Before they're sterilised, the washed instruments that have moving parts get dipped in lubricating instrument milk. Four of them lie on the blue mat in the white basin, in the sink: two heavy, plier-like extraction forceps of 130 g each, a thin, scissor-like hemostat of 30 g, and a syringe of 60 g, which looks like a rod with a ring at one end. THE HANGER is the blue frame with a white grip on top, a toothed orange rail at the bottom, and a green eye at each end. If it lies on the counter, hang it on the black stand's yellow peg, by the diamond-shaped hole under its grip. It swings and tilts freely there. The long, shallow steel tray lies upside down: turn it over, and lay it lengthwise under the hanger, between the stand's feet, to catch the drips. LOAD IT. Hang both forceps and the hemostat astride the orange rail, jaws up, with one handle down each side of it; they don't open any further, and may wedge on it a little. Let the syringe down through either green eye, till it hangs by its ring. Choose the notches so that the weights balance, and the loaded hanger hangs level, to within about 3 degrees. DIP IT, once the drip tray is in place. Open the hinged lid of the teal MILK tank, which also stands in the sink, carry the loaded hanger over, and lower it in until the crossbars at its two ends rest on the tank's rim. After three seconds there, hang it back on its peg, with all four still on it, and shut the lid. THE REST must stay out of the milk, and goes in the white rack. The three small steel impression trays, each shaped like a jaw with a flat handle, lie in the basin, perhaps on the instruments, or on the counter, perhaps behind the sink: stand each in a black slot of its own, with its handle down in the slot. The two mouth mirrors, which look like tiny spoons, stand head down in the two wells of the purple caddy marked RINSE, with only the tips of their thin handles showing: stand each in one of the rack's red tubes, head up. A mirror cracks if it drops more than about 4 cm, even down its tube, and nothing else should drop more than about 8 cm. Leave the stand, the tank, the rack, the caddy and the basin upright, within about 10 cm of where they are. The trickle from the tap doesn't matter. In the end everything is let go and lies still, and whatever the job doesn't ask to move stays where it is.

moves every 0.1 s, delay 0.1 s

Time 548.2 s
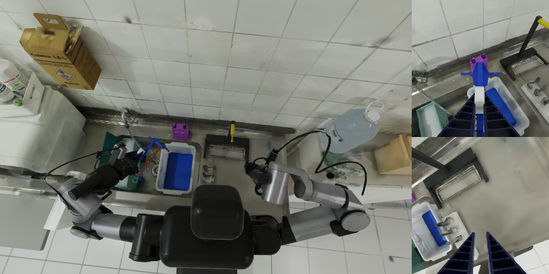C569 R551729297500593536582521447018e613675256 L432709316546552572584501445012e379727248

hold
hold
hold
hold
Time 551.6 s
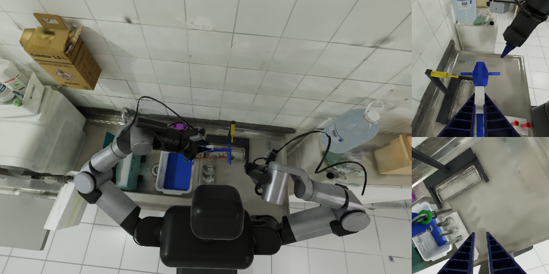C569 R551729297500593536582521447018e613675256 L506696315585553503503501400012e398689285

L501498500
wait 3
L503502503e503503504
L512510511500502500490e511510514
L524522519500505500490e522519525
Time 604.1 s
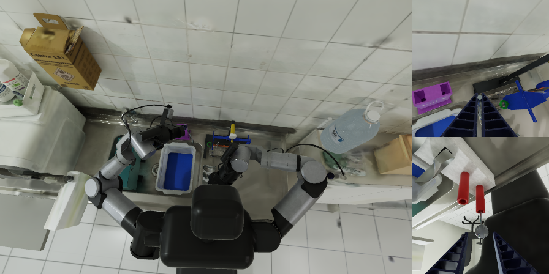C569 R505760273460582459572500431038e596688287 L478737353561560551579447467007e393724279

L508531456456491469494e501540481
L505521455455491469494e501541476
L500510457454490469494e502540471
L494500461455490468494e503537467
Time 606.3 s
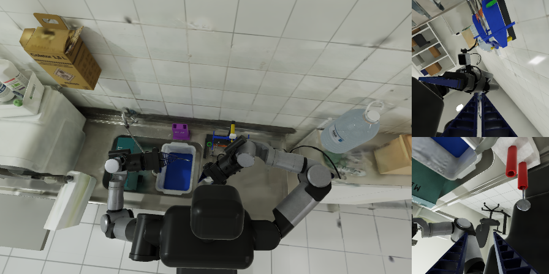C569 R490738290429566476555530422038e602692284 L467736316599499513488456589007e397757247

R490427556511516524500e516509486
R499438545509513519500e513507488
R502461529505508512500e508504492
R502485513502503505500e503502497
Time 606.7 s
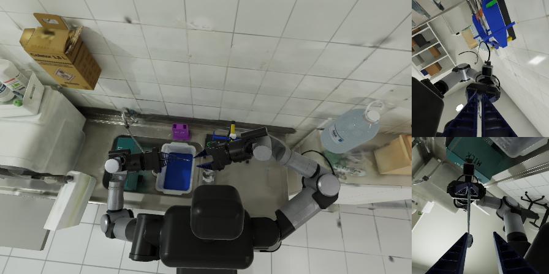C569 R488713308411546497529552420038e607695279 L467736316599499513488456589007e397757247

R501497504
hold
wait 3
R489505501
R480510501
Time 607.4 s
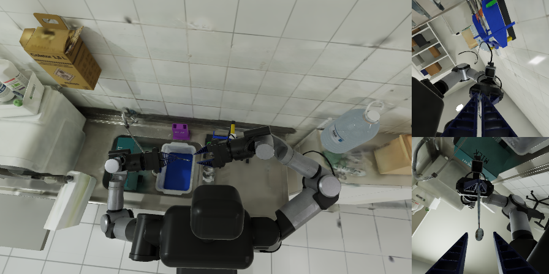C569 R487713310411545499528553420038e606695280 L467736316599499513488456589007e397757247

R478511497
R487506497
R489504497
R488505498
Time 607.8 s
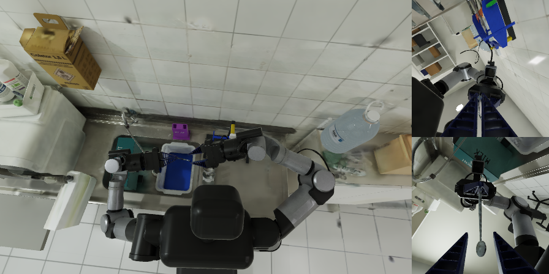C569 R480716309411545499528553420038e603696283 L467736316599499513488456589007e397757247

R489506497
R491505498
R492503498
R493503498
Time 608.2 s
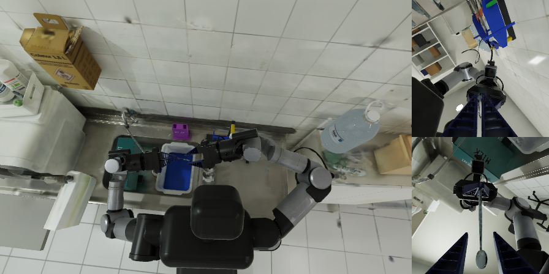C569 R477718309411545498528553420038e601696285 L467736316599499513488456589007e397757247

R494503499499500499500
R494503498
R493502499
R495502499
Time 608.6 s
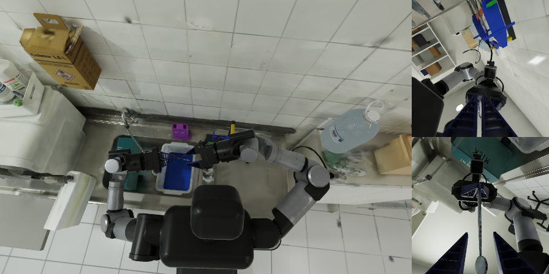C569 R475719309411546498528552419038e600696286 L467736316599499513488456589007e397757247

R497501500500500500463
R499500500500500500463
R499500500500500500477
R499500500500500500494
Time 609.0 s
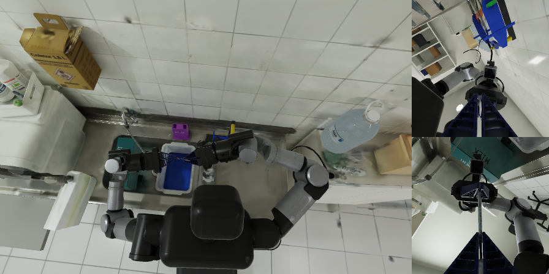C569 R474719309411545498528552419007e599696287 L467736316599499513488456589007e397757247

R499500499500500500494
R499500499500500500494
R499500500
R500500500
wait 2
L500500500501500500524
L500500500501500500524
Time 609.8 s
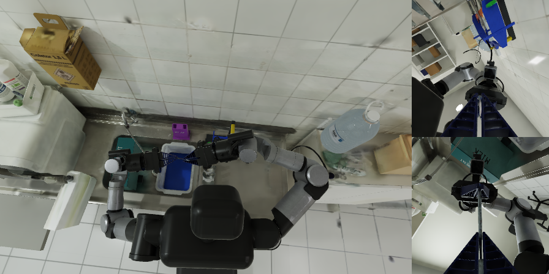C569 R474719309411546498528552419007e599696287 L467736316599499513488456589012e397757247

L500500500500500501517
hold
hold
hold
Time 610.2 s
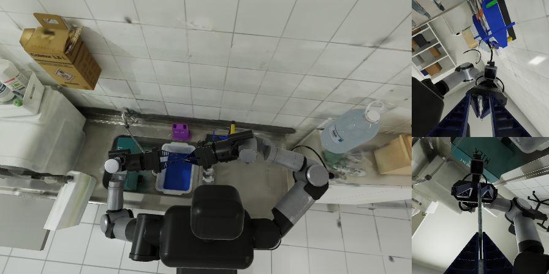C569 R474719309411546498528552419007e599696287 L467736316599500513488456589029e396757247

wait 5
L490501499e499499499
L471502498e496496498
L465501498e495495497
L480501500e497497498
L495500500
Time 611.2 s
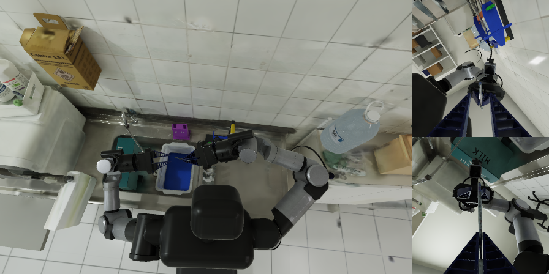C569 R474719309411546498528552419007e599696287 L457736315599500513489456589029e395755246

hold
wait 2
R504510489497498495494e500496499
R518534465490495483494e501485496
R539556441484493470494e502474491
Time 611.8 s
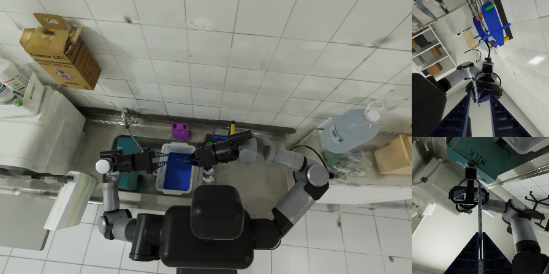C569 R477725303416554492536542417007e599693286 L457736315599500513488456589029e395755246

R558561432481494463494e503469487
R563549440482496465494e503472486
R547529462489498477494e502481489
R521511485496500490494e502492494
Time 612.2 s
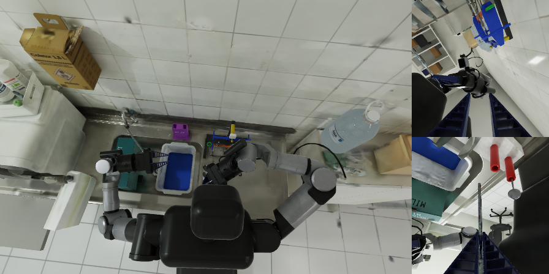C569 R499745280449581471551502414007e600684282 L457736315599500513488456589029e395755246

R505502497
hold
hold
hold
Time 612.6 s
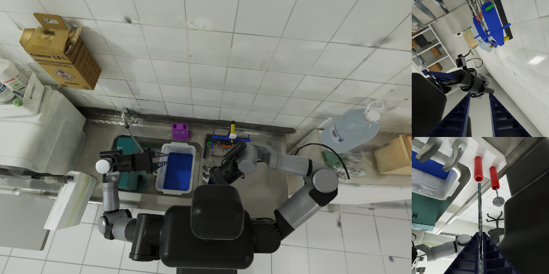C569 R501745279451582471551500414007e600683281 L457736315599500513488456589029e395755246

R499502500
R498505499
R497506499
R498505498
R500505499
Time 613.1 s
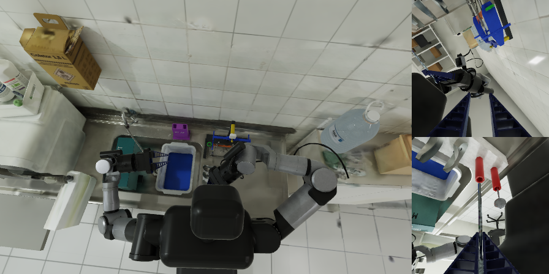C569 R500747279451582471551500414007e600683282 L457736315599500513488456589029e395755246

R500506499
R500507499
R500505499
R500505499
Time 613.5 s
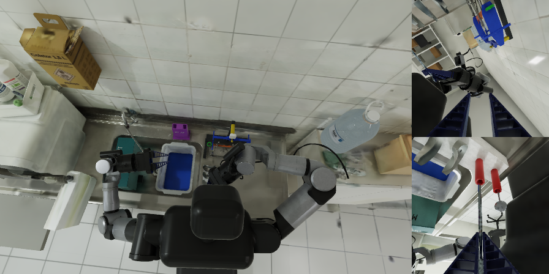C569 R500749279451582471551500414007e600683282 L457736315599500513488456589029e395755246

R500506499
R500507498
R500500500
R500500500
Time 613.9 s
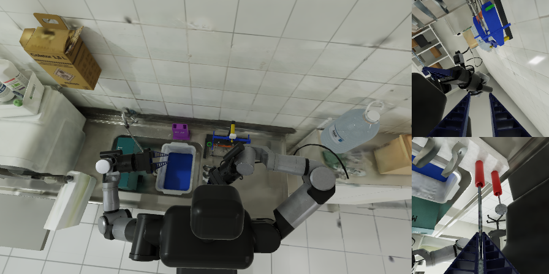C569 R500750278451582471551499414007e600684283 L457736315599500513488456589029e395755246

hold
hold
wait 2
R500503500
R500505500
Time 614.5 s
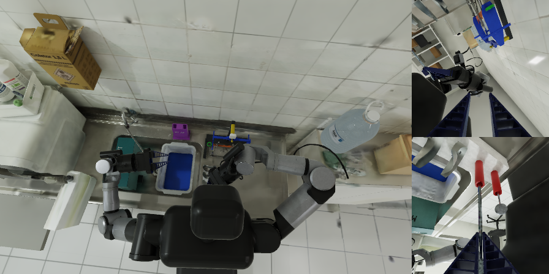C569 R500750279451582471551500414007e599684283 L457736315599500513488456589029e395755246

R500506499
R500504499
R500504499
R500505499
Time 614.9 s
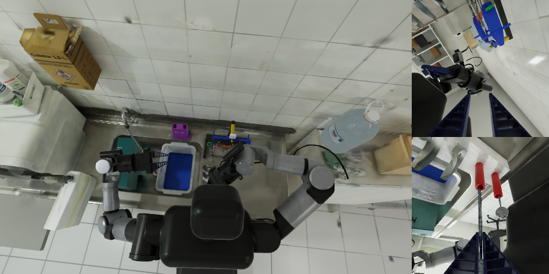C569 R500752279451582471551500414007e599685283 L457736315599500513488456589029e395755246

R500506499
R500504499
R500504499
R500506499
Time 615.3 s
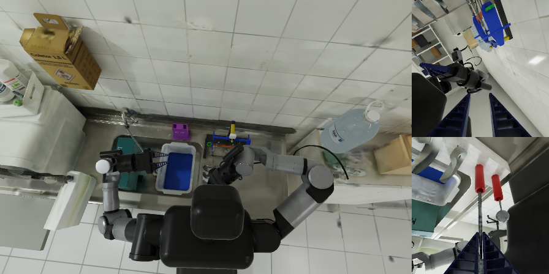C569 R500754279451582471551500414007e599686283 L457736315599500513488456589029e395755246

R500506499
R500504499
R500504499
R500505499
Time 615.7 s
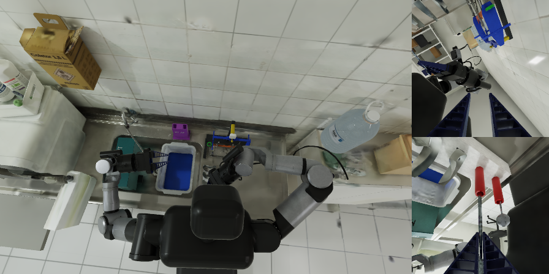C569 R500756279451582471551500414007e599686284 L457736315599500513488456589029e395755246

R500506499
R500504499
R500504499
R500505499
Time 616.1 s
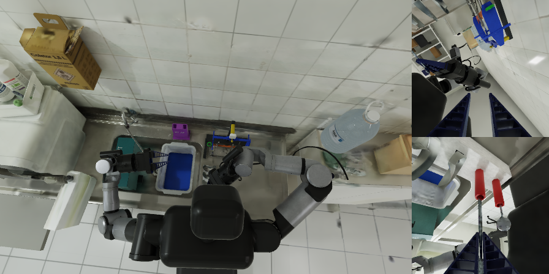C569 R500758279451582471551500414007e599687284 L457736315599500513488456589029e395755246

R500506499
R500504499
R500504499
R500506499
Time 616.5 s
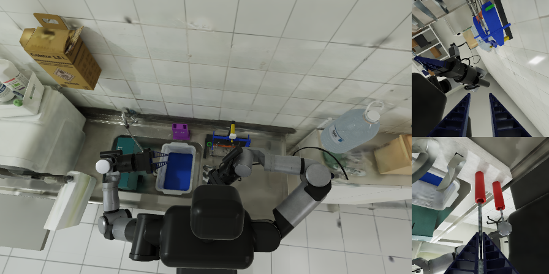C569 R500760279451582471551500414007e599688285 L457736315599500513488456589029e395755246

R500506499
R500504499
R500504499
R500505499
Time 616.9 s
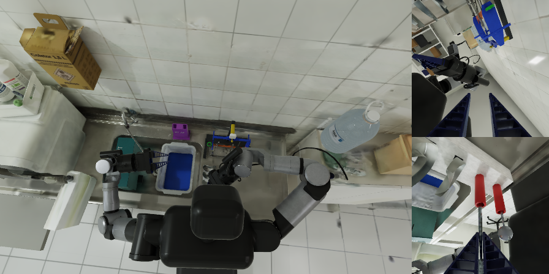C569 R500762279451582471551500414007e599689285 L457736315599500513488456589029e395755246

R500506499
R500504499
R500504499
R500505499
